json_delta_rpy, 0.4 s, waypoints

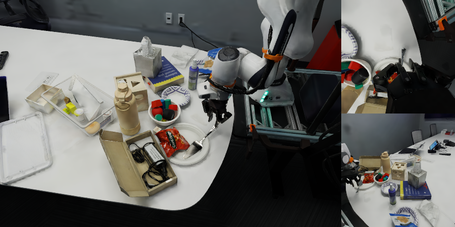R 242 269 94, 0 0 -100, -83 56 0, 32. Camera 319 928 857, 11 -66 -74, -99 -16 0

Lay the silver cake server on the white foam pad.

{"arm": {"position": {"x": -0.7, "y": -1.0, "z": -56.7}, "rotation": {"roll": 0.0, "pitch": -0.1, "yaw": 0.0}, "grip": 0.36}}
